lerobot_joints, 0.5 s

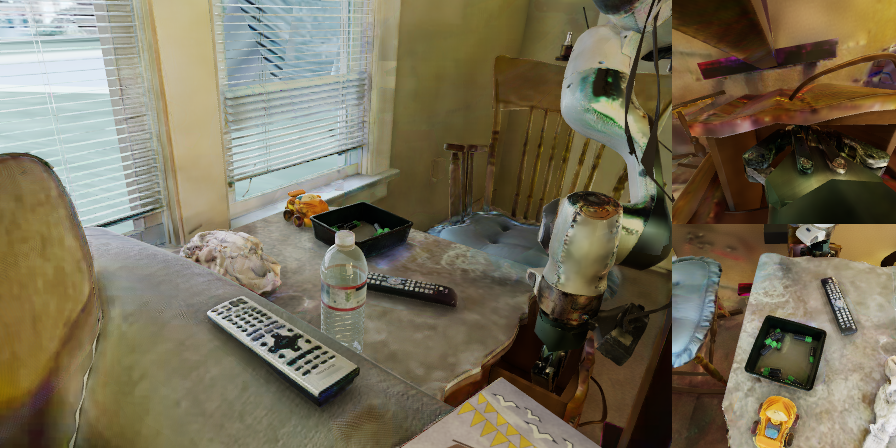R joints -46 83 26 -128 -137 141 111, 252 79 -116, -1 0 -100, 15 99 0, 14. Camera 222 786 449, 50 -77 -40, -83 -55 2
{"j1.pos": -45.6, "j2.pos": 82.6, "j3.pos": 25.6, "j4.pos": -127.5, "j5.pos": -137.2, "j6.pos": 141.2, "j7.pos": 111.3, "grip.pos": 15}

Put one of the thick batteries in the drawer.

{"j1.pos": -44.3, "j2.pos": 86.3, "j3.pos": 24.4, "j4.pos": -123.3, "j5.pos": -139.7, "j6.pos": 142.8, "j7.pos": 112.7, "grip.pos": 0}
